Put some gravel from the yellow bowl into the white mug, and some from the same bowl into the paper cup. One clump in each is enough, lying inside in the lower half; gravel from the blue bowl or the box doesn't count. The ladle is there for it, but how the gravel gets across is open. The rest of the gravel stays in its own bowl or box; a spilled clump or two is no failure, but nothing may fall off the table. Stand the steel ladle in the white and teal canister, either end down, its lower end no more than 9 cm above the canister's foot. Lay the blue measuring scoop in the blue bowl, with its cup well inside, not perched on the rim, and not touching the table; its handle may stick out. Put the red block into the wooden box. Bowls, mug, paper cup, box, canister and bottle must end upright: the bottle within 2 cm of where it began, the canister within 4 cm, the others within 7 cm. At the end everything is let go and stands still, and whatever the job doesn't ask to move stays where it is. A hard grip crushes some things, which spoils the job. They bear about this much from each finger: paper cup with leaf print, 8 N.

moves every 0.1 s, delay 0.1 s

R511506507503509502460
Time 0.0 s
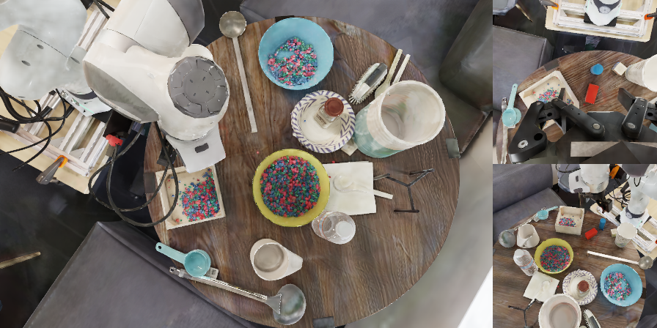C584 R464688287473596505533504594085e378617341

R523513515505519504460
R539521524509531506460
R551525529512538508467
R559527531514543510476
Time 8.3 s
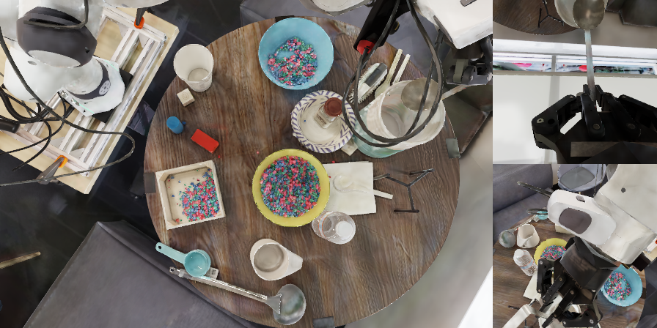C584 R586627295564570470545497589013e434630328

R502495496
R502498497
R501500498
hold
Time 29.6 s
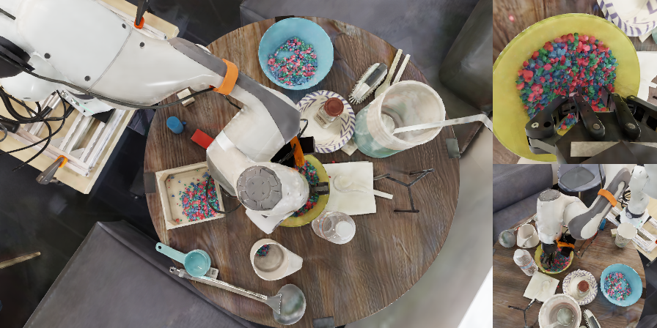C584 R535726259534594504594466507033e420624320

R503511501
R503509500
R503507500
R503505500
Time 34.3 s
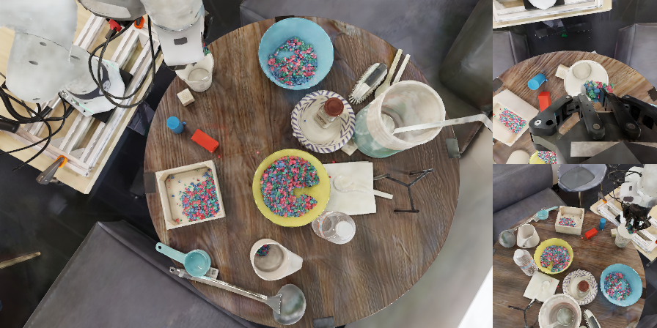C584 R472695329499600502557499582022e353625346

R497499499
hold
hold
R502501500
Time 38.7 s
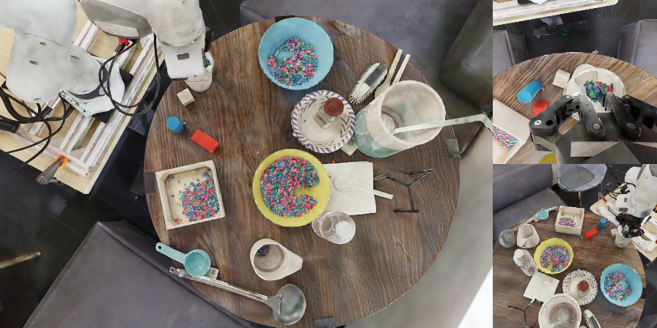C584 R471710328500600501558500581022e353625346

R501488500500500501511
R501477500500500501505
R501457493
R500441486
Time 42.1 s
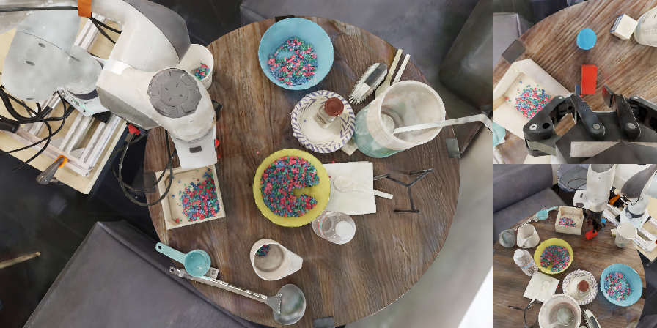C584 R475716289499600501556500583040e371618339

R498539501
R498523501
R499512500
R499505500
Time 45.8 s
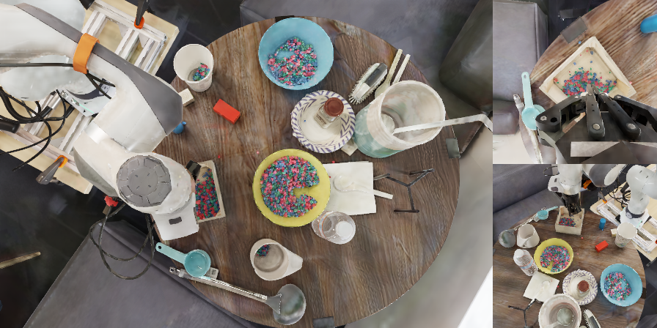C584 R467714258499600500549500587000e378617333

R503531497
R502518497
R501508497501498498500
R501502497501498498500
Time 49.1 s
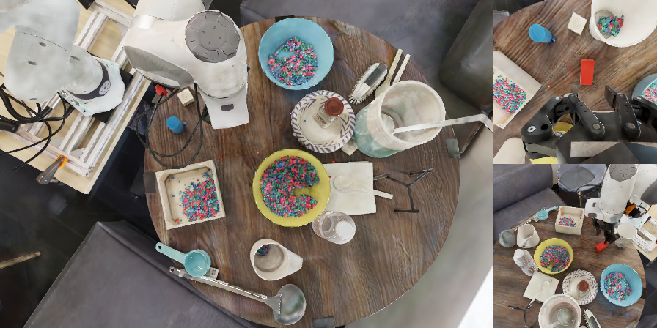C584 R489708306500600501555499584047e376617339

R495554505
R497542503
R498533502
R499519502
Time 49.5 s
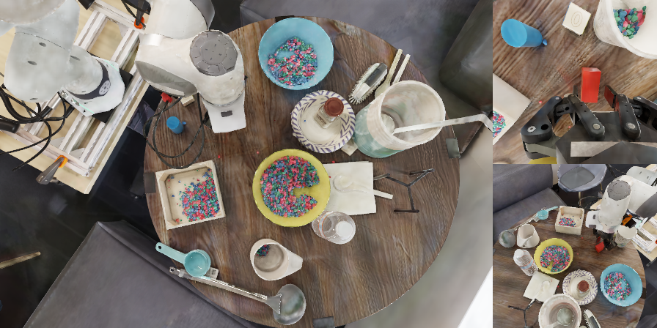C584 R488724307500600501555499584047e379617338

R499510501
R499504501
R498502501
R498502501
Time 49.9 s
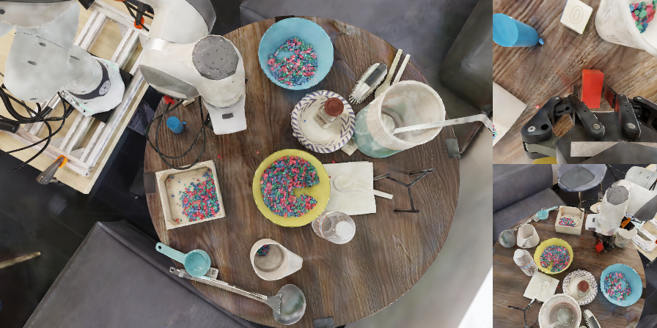C584 R488727307500600501555499584047e381617338

R498502502
R498502501
R498501500
R498500499
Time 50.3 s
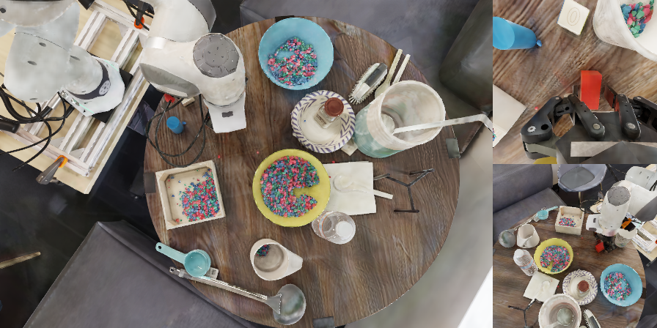C584 R488727308499600501556499583047e381617338

R498500498
R499499498
hold
hold
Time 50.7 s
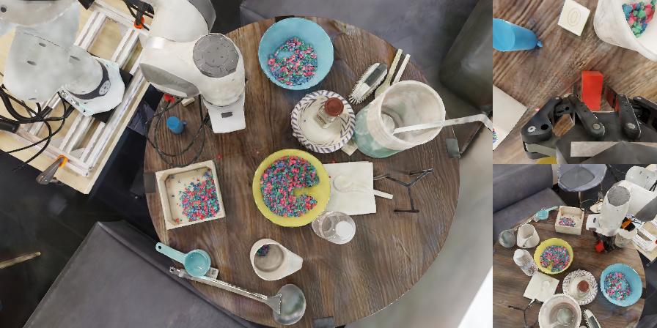C584 R488728307499600501557500582047e381617338

hold
hold
R499499500500500500460
R499499500500500500460
R499500500500500500460
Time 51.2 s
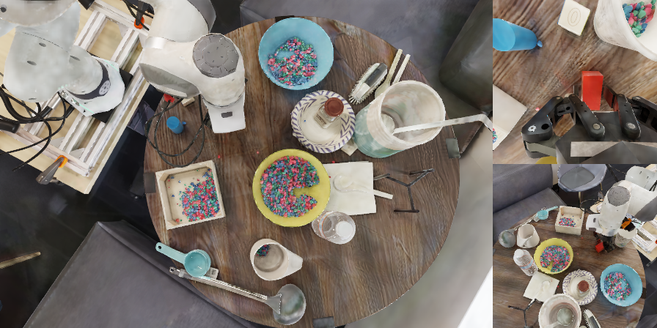C584 R488728307499600501557500582040e381617338

R499500500500500500465
R499486497500500500471
R499472494500500500471
R495452480500499500471
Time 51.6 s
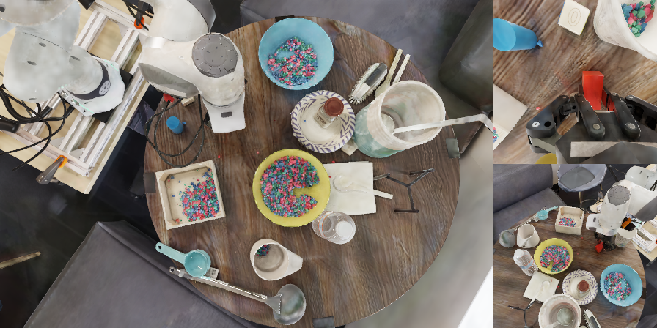C584 R488727307500600501557500582030e380617339

R491437467
R483439446500496501490
R476448432501495502490
R471463423501494502490
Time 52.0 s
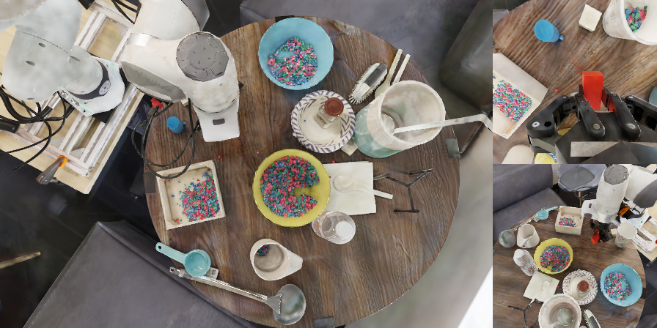C584 R486711297501600500557499582030e375617340

R469474419501494503490
R468490420501493503490
R467502421501492503490
R472523433501492504490
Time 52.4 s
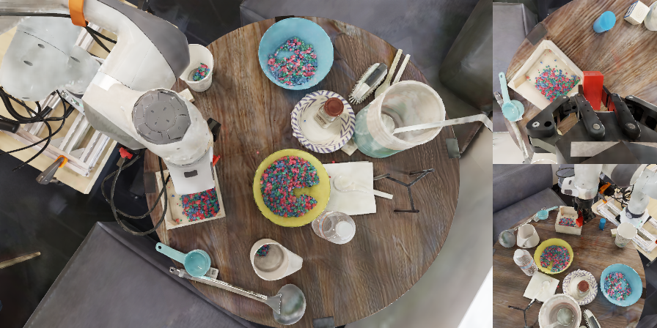C584 R475703274503600500553499585030e373618339

R477538443501493504490
R490549462500494503490
R498555478500496503490
R502548489500497503490
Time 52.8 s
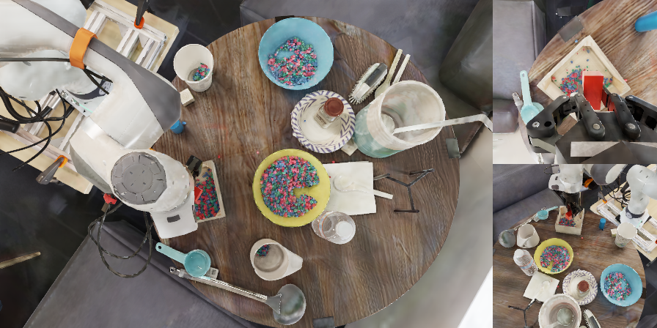C584 R467712259501600501549499587030e377617335

R502539494500497502490
R502523494
R501512494
R501505494
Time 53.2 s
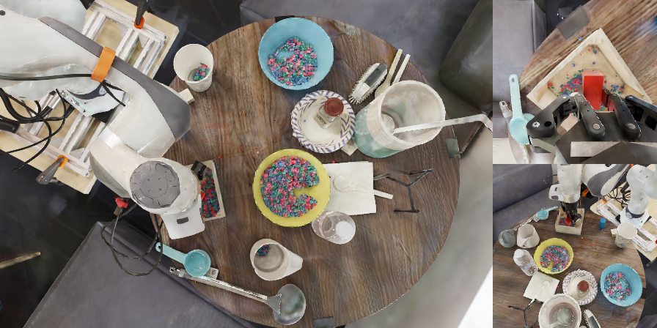C584 R468723258499600501548499588030e382617332

R501503494
R500503494
R500503494
R500503495
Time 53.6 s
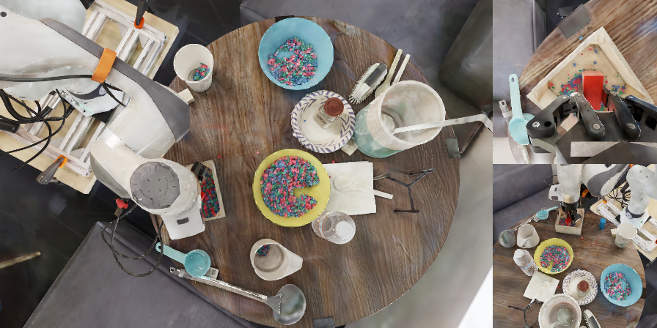C584 R468723257500600501547499588030e383617332

R502502497
R503501499
R503501499
R502501499
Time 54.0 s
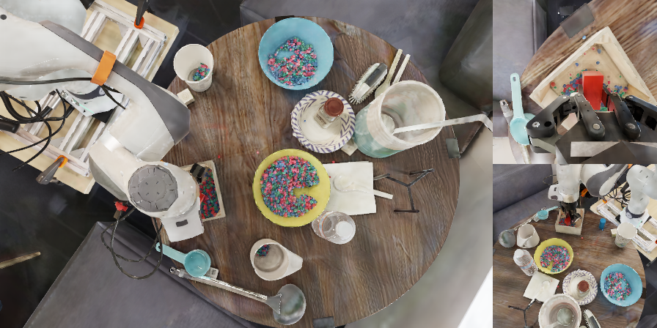C584 R467723257500600501547499588030e383617332

hold
hold
hold
hold
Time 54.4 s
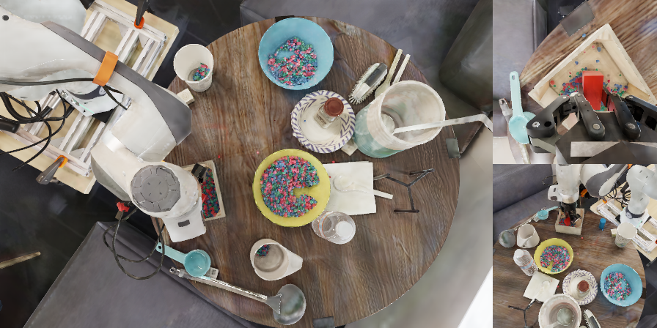C584 R468723256500600501546499589030e383617331

hold
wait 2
R499500500500500500514
R499500500500500500513
R499488500500500500513
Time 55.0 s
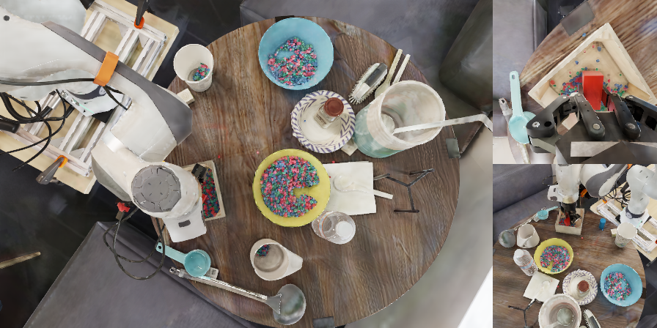C584 R468724256499600501546500589033e384617331

R499475500500500500507
R497454489500500498500
R494439478500499496500
R489440459500497492500
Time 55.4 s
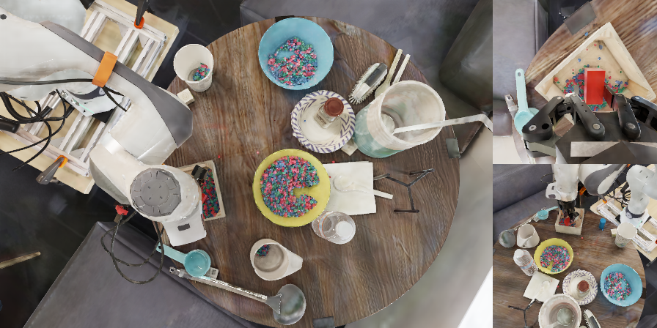C584 R468719254499600500547500589043e383617331

R484448444501495489500
R482469436502493484500
R483486432502491481500
R489498440502492482500
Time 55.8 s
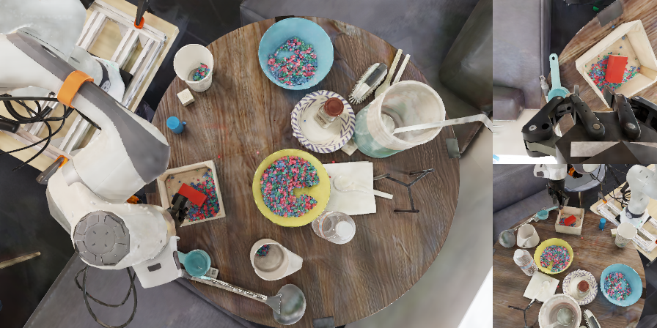C584 R463705237511599500542495591043e382617329

R495505448501493484500
R503503467500495489500
R508500482499497494500
R510495493499498496500
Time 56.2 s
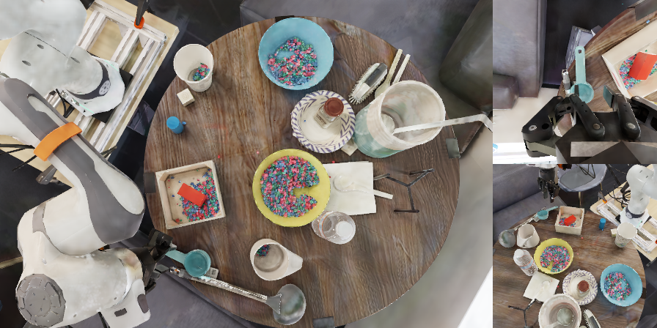C584 R458707223524597503535488593043e385617324

R510493498499499496500
R509491499499499496500
R509491500499499496500
R507493501500500497500
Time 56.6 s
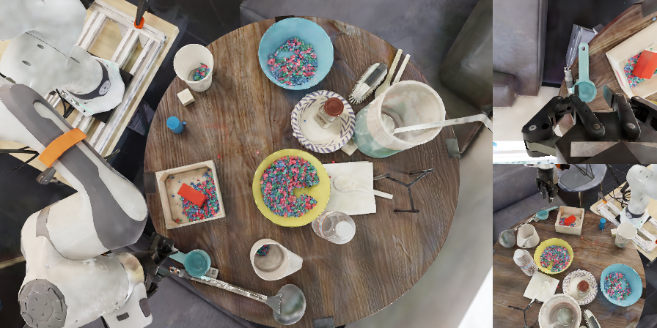C584 R459708221525597503534489593043e388617323

R504495502
R501498502
hold
R498499501
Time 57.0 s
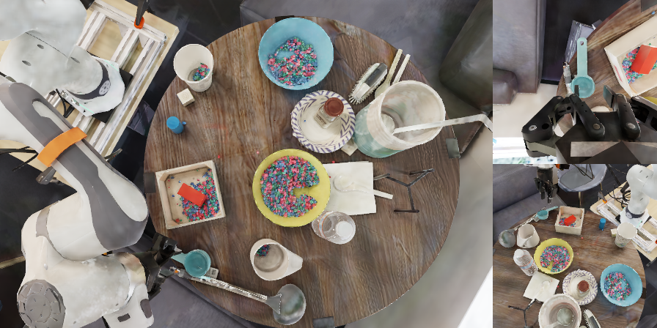C584 R461706221527596503533488593043e388617323

R498499501
hold
hold
R500500502
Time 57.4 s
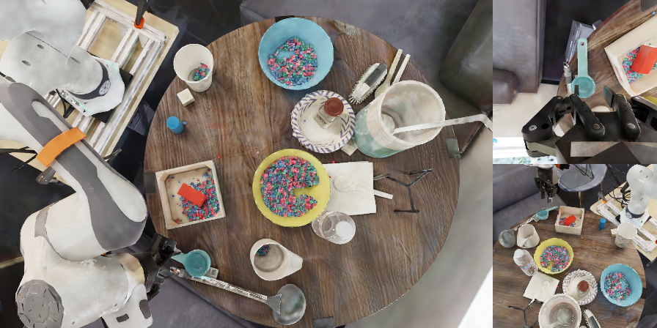C584 R461706221527596502534488593043e388617323

R500500502
R500501502
R499501502
R499501502
R499516502500499500491
R499531501500498500491
R500547500500498500493
R500557496
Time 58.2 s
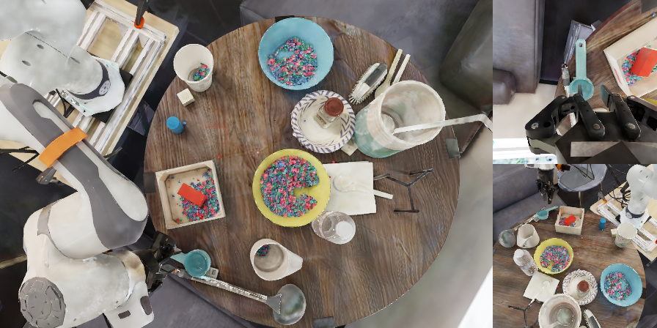C584 R461710222528596504532487594033e388617323

R500553494
R500544492
R500527491
R500513491
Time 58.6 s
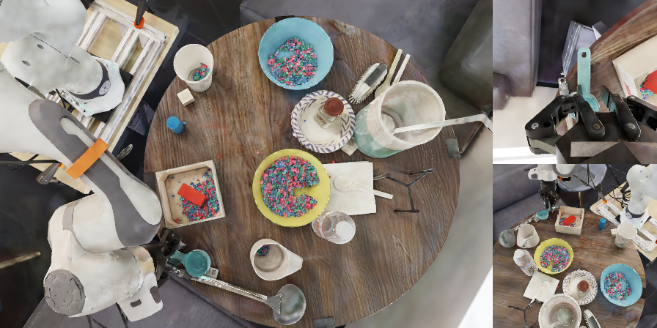C584 R461724223528596505531486594033e392618321

R499507493
R499507494
R499507494
R499507494
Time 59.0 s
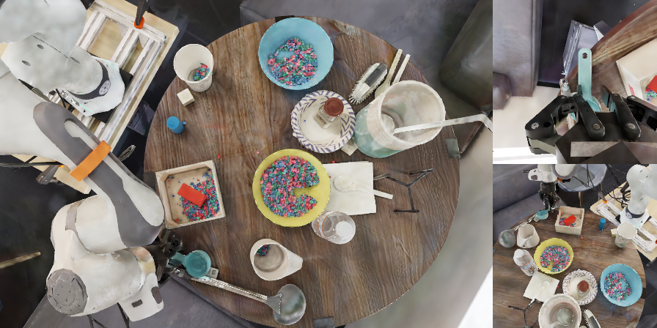C584 R461725223528596504531487594033e394618320

R499507495
R500505497
R502503499
R503502500
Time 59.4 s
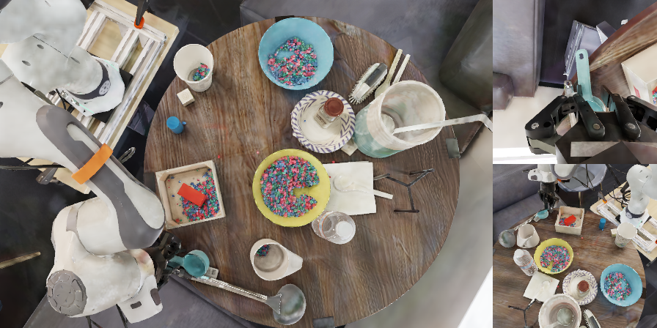C584 R460726221528596503532488594034e394618320

R503502501
R502501501
R502501502
R502501502
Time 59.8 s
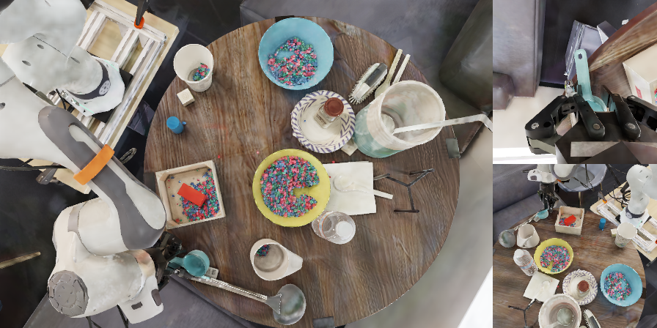C584 R460726221528596503532488594034e395618320

R501501502
R501501502
R501501503
R501501503
R501501503
R501496502501499500505
R500492502501499500505
R499485501
R496479500
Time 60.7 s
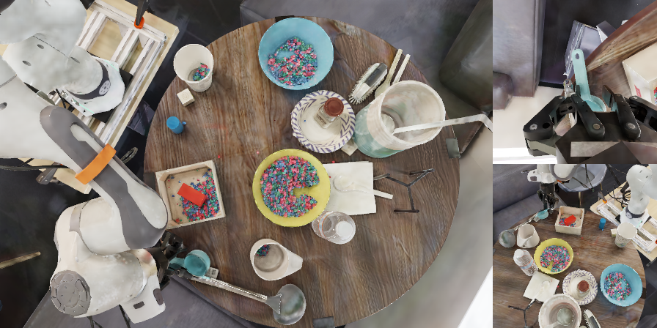C584 R461726221527596503531488594039e395618319

R495480499
R494481498
R493484498
R492485498
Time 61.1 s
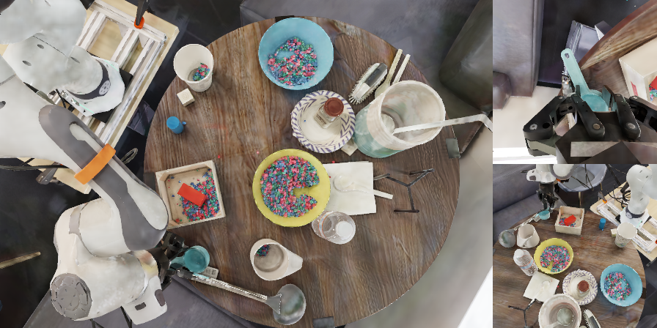C584 R462724221528596504530487594039e395618319

R492486498
R492486498
R492487498
R493490499
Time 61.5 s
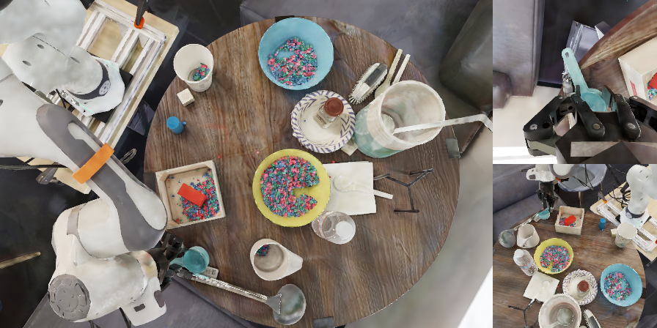C584 R462723221527596504530487595039e394618320

R495494500
R498499501
R500502501
R501504501
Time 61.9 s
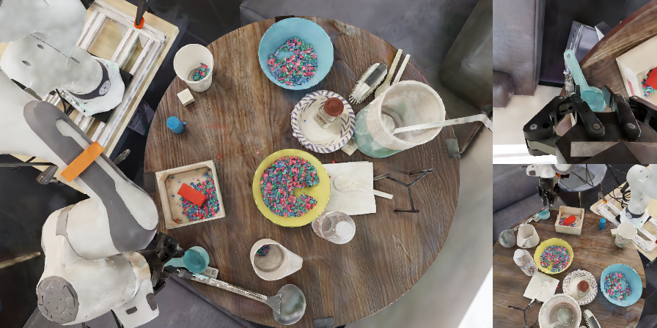C584 R460720221528596504531487594039e392618321

R501504501
R501504501
R502503501
R502502500
R502501499
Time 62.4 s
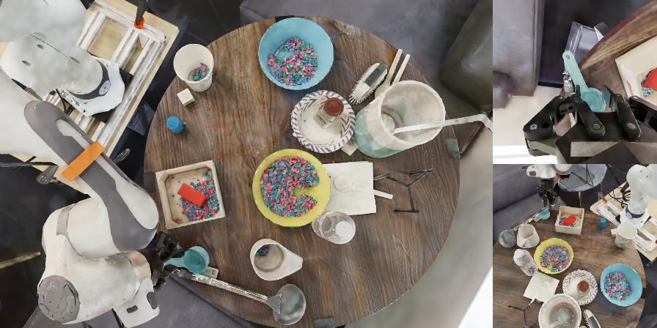C584 R460720221528596504531487594039e392618321

R501501498
R500501498
R500501498
R503491500499494498494
R506481502499488496494
R512479505500480493495
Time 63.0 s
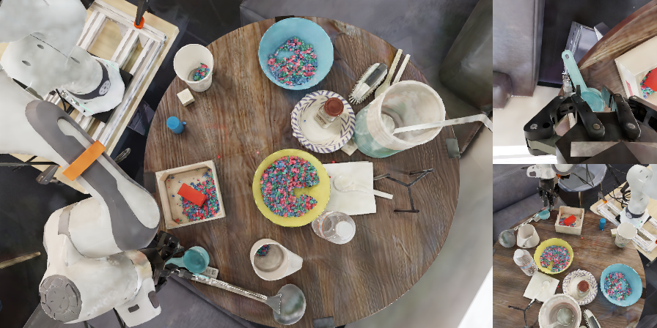C584 R460720221528596504529487595035e392618321

R518479509502475491500
R522486510502476490500
R523495508502478491500
R519506505502484494500
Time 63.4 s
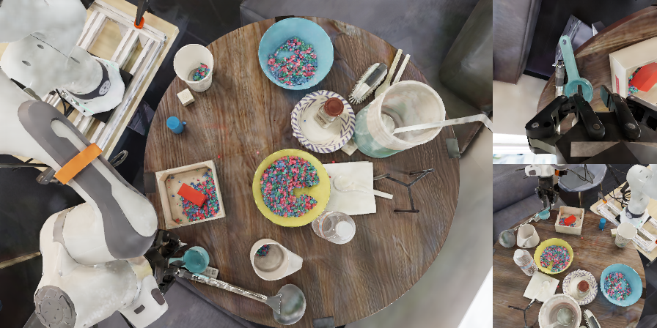C584 R464716224532594511508486599033e393618320

R516513503501490496500
R513515501501494497500
R512513500501496497500
R510507498500498497500
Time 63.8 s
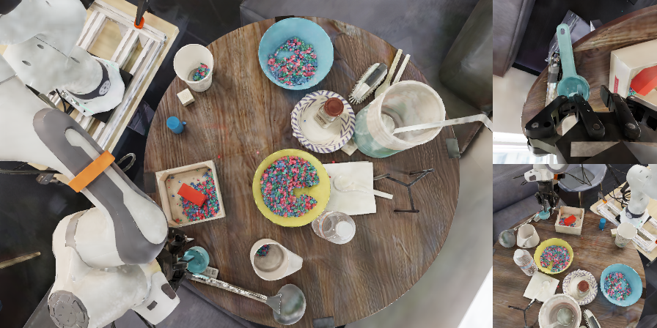C584 R468720226533593515498484599033e397619319

R508502497499498497500
R506498496499499497500
R506497496499499497500
R506496496499499497500
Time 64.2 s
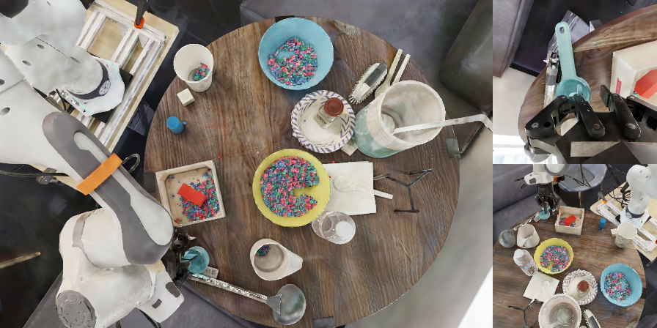C584 R469722227533593516497484599033e399619318

R506496496499499497500
R504497497
R503498497
R501500498
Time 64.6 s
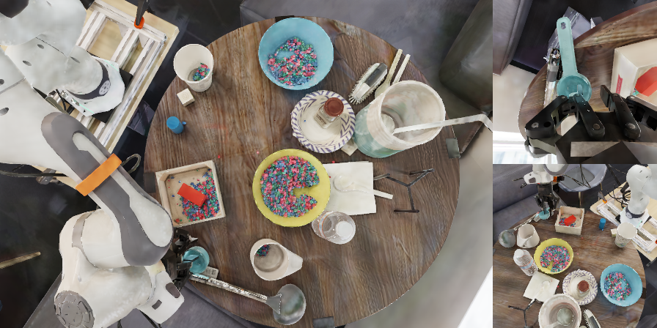C584 R470721226535592516497485599033e399619318

hold
hold
hold
hold
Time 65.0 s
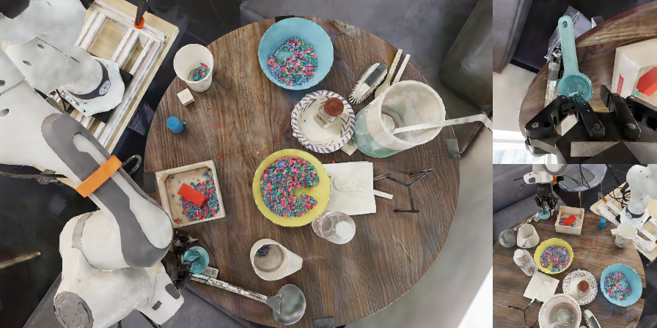C584 R470721226535592516496485599033e399619318

hold
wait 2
R500500500500500500468
R500500500500500500468
R500500500500500500470
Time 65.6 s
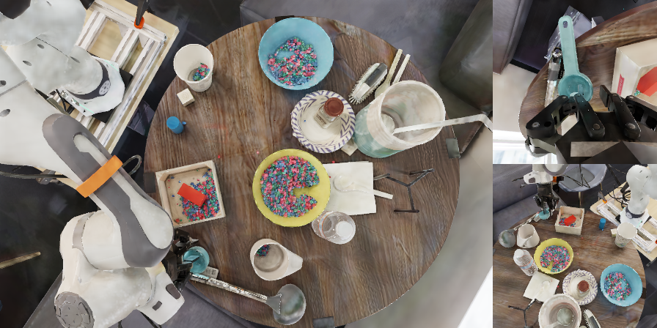C584 R470721226535592516496485599026e399619318

R500500500500500500480
R501487507500500500488
R502475513
R505453526
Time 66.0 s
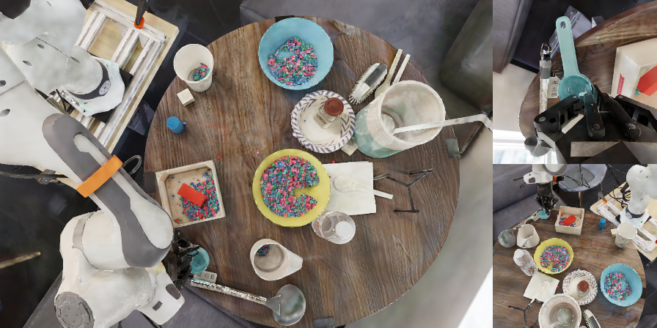C584 R470721226535592516496485599005e399619318

R505435539
R510428556501501503496
R512429566501501505496
R518446576501502510496
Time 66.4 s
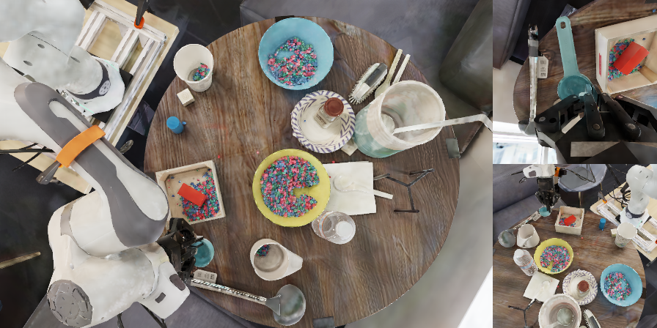C584 R475705234534593515496485599005e390618323

R523464581500503514496
R527486583500504518496
R529501582499505520496
R529509579499505522496
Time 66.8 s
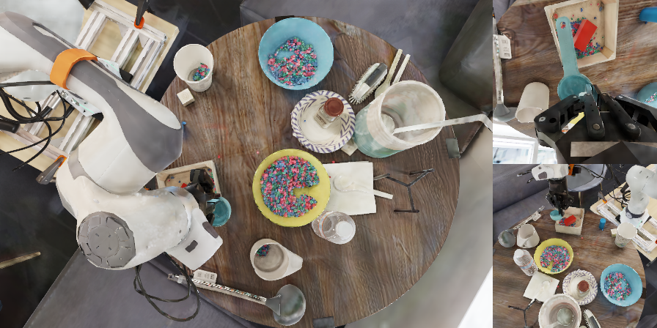C584 R486693257524596516499484599005e383617330

R528511576498505522496
R529511572498506522496
R531509568497506522496
R533507566497506522496
